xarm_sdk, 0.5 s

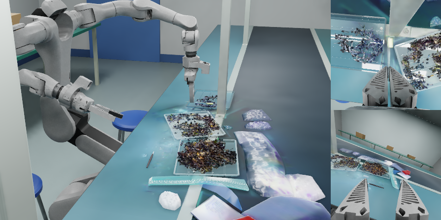R 370 -255 188, 94 1 -34, 12 -94 31, 119. L 555 364 61, 4 1 -100, 9 -100 0, 4. Camera 927 -1674 805, -23 90 -36, 97 25 0
right.set_servo_cartesian([369.6, -255.0, 187.7, 138.1, -62.5, 45.8])
right.set_gripper_position(844)
left.set_servo_cartesian([555.5, 363.7, 61.0, -179.9, -2.2, 5.2])
left.set_gripper_position(27)

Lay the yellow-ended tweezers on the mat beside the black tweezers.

left.set_servo_cartesian([548.3, 358.4, 78.0, -179.9, -2.2, 5.0])
left.set_gripper_position(0)
